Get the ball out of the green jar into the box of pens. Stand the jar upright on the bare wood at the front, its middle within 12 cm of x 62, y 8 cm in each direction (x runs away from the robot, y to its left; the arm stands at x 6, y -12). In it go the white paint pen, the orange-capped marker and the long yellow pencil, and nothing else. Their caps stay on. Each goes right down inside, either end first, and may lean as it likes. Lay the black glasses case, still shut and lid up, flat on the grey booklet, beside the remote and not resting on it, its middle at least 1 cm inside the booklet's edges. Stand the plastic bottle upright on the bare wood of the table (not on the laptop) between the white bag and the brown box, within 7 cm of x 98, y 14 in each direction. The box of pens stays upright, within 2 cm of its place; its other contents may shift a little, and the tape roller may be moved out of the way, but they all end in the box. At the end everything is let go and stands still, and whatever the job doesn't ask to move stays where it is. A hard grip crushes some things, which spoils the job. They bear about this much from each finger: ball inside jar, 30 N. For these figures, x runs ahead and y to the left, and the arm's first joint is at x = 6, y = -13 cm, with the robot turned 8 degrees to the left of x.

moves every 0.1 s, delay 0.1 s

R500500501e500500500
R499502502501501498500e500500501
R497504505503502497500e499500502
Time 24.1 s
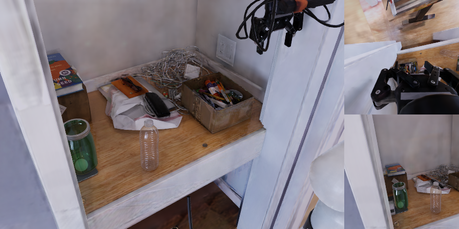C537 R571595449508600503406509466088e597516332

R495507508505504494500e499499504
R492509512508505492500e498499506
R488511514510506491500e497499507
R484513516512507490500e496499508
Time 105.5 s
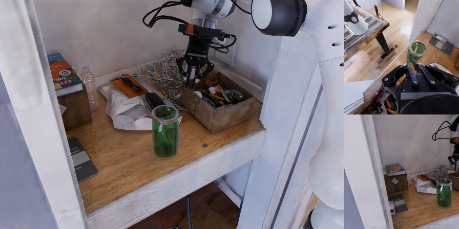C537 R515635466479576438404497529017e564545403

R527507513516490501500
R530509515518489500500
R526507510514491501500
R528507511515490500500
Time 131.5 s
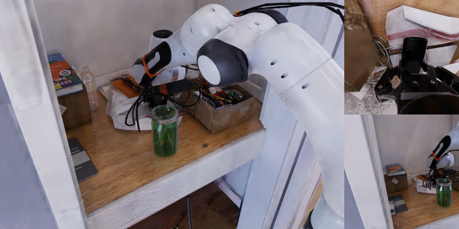C537 R484682510491597521408500461066e537567401

R495437470
R501451471497500498490
R507469475496500498490
R512487480496501498490
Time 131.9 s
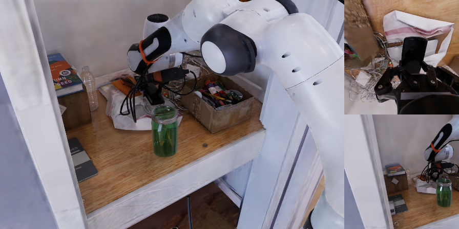C537 R479667507489597523408499461066e538559397

R514498486497501498490
R513501488497501497490
R511500489498500498490
R508497491
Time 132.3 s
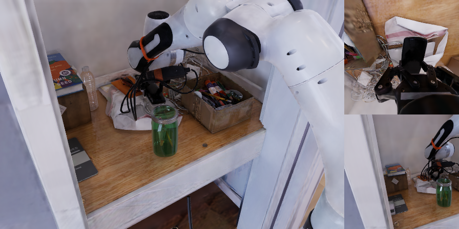C537 R481666505491597521408499461066e539556396

R504495493
R502495495
R500496498
R500499500
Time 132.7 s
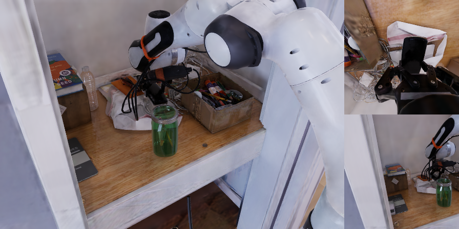C537 R483665502491598520408500461066e539554394

hold
R500502502
R499502502
R499502502
R499502502
R499502502
R499502502
R499502502
R499502502
R488500493
R478499484500498500490
R468498475500497500490
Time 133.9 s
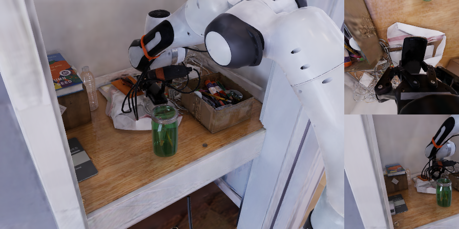C537 R482665501492598520408500461066e539554394

R462496468500497500490
R460495465500498501490
R472495474
R474493474500500501490
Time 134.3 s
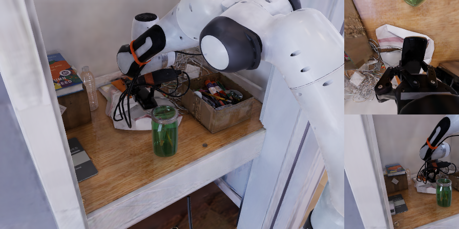C537 R471665493491598519411501455066e536554391

R474492473
R469491469500500501490
R475491473
R474492471499500501490
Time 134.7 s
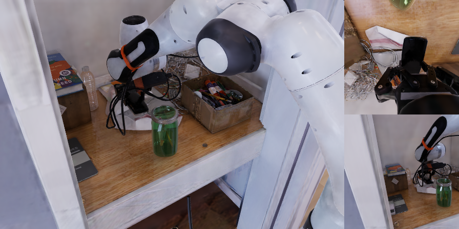C537 R463664486491598520412501453066e533553388

R473492470499500501490
R469492467499500501490
R476492473
R474494473499501501490
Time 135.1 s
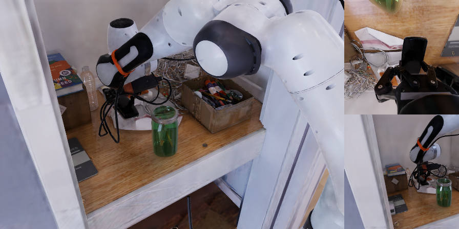C537 R454664479490598520414501450066e531553385

R472496472
R467498470499501501490
R473497476
R470501477
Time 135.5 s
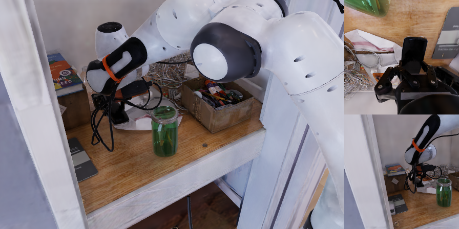C537 R446664470489598519415501448066e529553382

R468505478499502500490
R463509476
R469508482
R467510481500502500490
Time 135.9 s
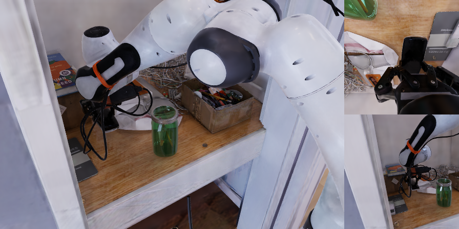C537 R438665463489598518415500447066e527555380

R465511481
R461512478500502500490
R468510483
R466511482500502501490
